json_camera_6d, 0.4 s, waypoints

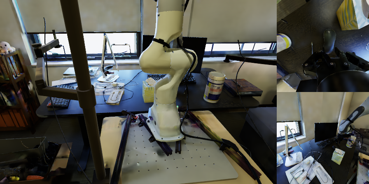R 262 -115 1240, 1 88 48, -93 -17 32, 48. Camera 628, 0 -88 -48
{"arm": {"position": [0.262, -0.115, 1.240], "rotation": [-0.360, 0.450, -0.817, -0.933, -0.168, 0.319], "gripper": 0.048}}

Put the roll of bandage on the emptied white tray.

{"arm": {"position": [0.074, -0.137, 1.222], "rotation": [-0.292, 0.461, -0.838, -0.956, -0.135, 0.259], "gripper": 0.078}}
